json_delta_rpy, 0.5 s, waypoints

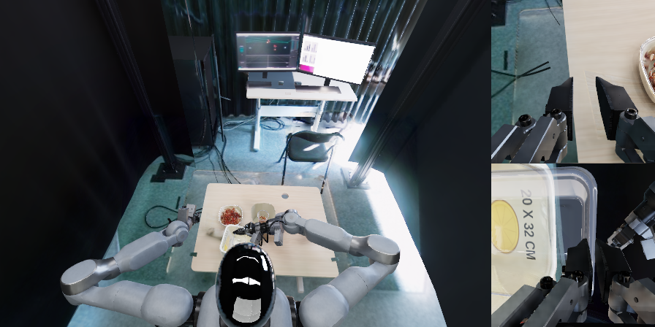R 369 69 223, 0 91 -42, 7 42 91, 8. L 515 300 151, 74 -6 -67, -9 -100 -1, 22. Camera -127 -5 1262, 68 3 -73, 5 -100 0

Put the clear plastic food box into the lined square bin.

{"right": {"position": {"x": 1.1, "y": 0.2, "z": -47.2}, "rotation": {"roll": 0.1, "pitch": 0.4, "yaw": -0.2}, "grip": 0.00}, "left": {"rotation": {"roll": -0.1, "pitch": 0.0, "yaw": 0.1}}}
